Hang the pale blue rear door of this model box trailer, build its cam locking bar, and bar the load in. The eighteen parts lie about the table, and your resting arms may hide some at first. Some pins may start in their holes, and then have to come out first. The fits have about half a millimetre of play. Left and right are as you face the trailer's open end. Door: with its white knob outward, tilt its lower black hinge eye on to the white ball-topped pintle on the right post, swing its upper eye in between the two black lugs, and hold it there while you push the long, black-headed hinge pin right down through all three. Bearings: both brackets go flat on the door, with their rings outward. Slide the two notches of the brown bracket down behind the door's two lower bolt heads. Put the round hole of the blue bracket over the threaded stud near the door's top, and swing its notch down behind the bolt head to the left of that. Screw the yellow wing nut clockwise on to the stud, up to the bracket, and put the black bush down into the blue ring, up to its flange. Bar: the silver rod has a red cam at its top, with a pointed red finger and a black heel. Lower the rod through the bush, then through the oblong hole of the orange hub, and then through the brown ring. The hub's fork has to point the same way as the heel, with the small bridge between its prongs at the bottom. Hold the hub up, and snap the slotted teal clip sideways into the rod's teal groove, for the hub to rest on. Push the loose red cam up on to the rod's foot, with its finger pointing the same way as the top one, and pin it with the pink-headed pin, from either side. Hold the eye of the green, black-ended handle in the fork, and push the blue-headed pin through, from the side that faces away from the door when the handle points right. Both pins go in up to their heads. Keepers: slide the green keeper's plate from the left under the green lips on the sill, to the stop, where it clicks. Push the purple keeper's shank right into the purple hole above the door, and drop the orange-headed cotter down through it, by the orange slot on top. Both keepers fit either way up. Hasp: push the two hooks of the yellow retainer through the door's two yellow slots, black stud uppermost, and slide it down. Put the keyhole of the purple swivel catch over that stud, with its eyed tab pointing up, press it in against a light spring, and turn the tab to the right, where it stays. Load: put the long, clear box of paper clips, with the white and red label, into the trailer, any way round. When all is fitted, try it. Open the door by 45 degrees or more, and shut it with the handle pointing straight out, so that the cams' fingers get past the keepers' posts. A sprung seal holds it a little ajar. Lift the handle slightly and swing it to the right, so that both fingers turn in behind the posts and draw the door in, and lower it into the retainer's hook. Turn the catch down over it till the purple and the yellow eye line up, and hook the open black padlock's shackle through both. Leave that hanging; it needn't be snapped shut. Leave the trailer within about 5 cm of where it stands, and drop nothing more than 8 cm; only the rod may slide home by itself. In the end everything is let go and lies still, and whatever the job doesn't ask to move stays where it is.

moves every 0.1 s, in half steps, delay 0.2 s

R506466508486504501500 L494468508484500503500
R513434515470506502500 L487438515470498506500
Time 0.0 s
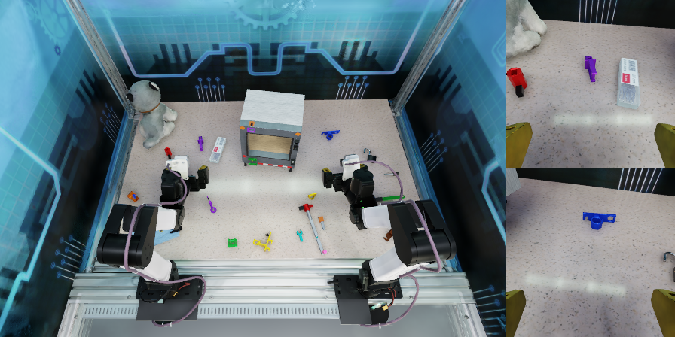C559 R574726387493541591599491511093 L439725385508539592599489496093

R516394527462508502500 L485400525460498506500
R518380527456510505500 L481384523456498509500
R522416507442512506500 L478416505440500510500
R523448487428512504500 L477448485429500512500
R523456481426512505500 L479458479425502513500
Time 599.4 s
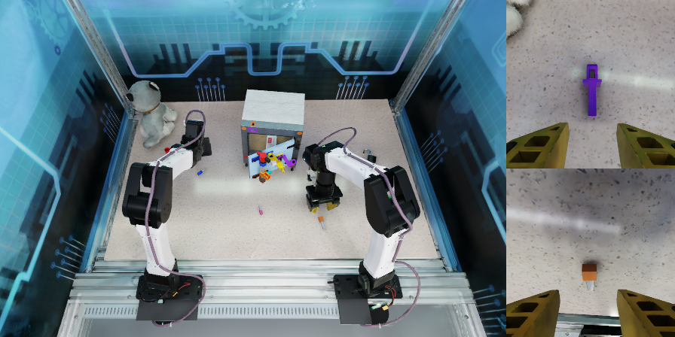C559 R555735348506595470598500518040 L443730412492574566599498515036

L500504496
L500502498
L500504496
L500502496
L500502498
R502516494 L498520506
R501530488500498500500 L499534514
R501536488 L497542518
R498532498 L497536522
R496528506506498504500 L500518526
R496524508506498504500 L500506528508500500500
R496522506506498504500 L502502526508500500500
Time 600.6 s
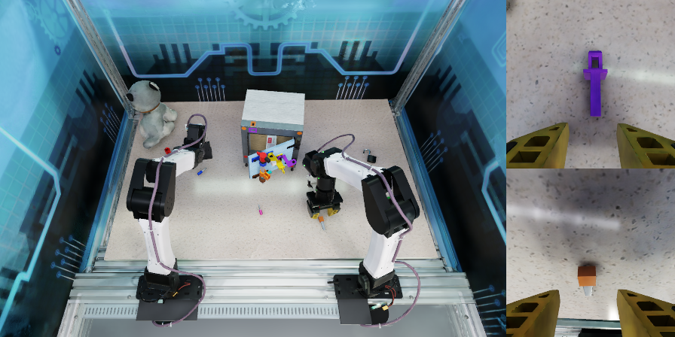C559 R556739344507594468598499519040 L443738413491577563599499515036

R496516508 L501498520506500500500
R496516506 L499500520
R494516506 L499502520
R496518504 L497506522
R496516504 L499506518
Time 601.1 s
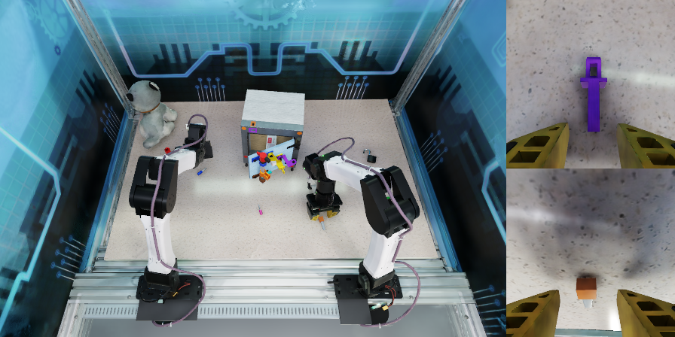C559 R556742344506595469598499519040 L443740416491576565599499515036

R496514506 L499502514
R496510506 L501498510
R496508506 L501494510
R496508504 L501494510
R498508504 L500496508
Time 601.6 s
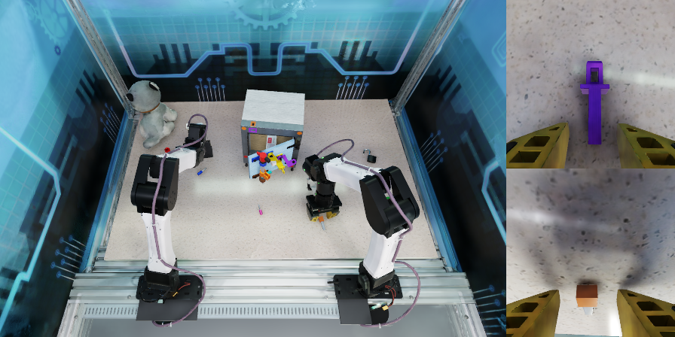C559 R556744343506595470598500519040 L442742417491576565599499515036

R498506504 L500496508
R498506502 L500498504
R500504500
R500504500
R502504498
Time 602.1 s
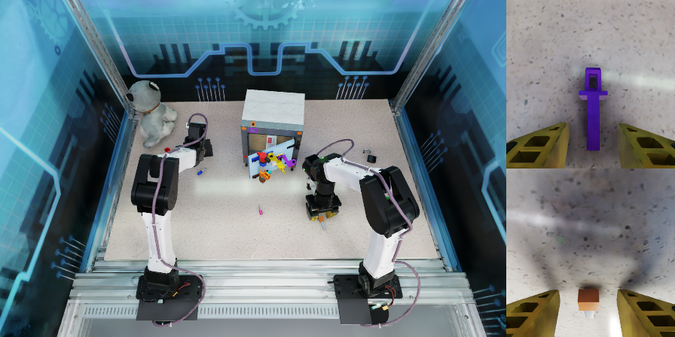C559 R556744344506596472598500519040 L442741418491575566599498515035

R500504498
R500504498
hold
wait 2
R500500500500500500460 L500500500500500500465
R500500500500500500460 L500500500500500500465
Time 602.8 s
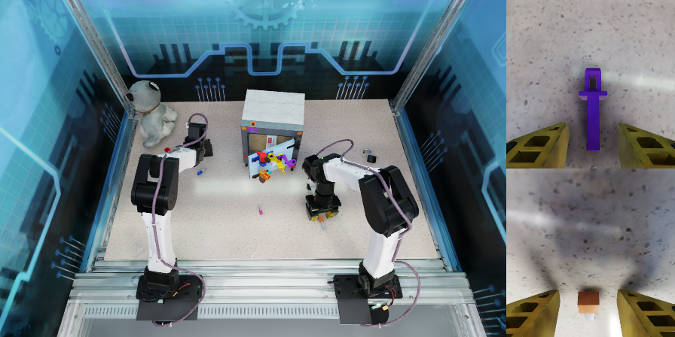C559 R556745344506596471598500519040 L442741418491575566599498515035

R500500500500500500482 L500500500500500500486
R500500500500500500487 L500502500500500500493
R500500500500500500487 L500500500500500500493
R500500500500500500487 L500500500500500500493
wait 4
R498472500 L506472496
R498444500500500502490 L510444493500502500493
R493410508509494511490 L530416464500504500493
R485378519519490523490 L548392433500508500493
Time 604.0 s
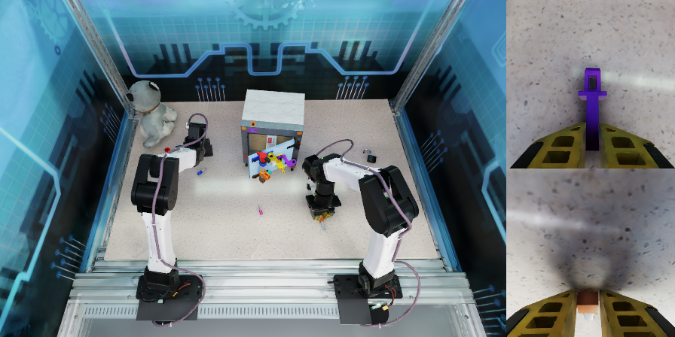C559 R556745344506595471598500519014 L443741419491575566599498515008

R480360525530484532490 L560374406500508500493
R475358524532482538490 L573374387500510500493
R473372518528482538490 L567402384494506500493
R477384515524484537490 L549430383490502503493
R477390515524484537490 L539444385488498503493
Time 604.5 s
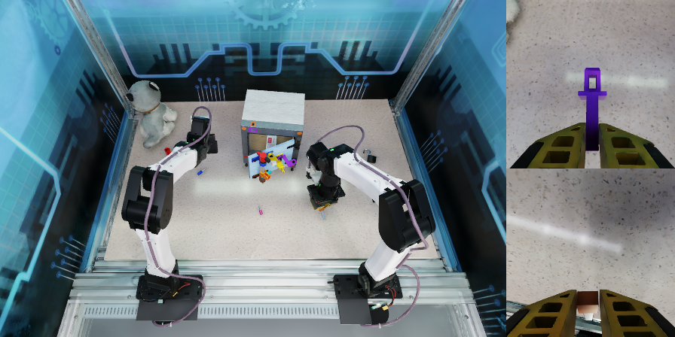C559 R553727348496599485595508529014 L453721410497572569600497507008

R475388518526484536490 L533448386488498505493
R475390516526484536490 L534444394490498503493
R475392516526484536490 L532446400492498502493
R477400513524486535490 L527452410492496502493
R479404513524488533490 L523454420494496504493
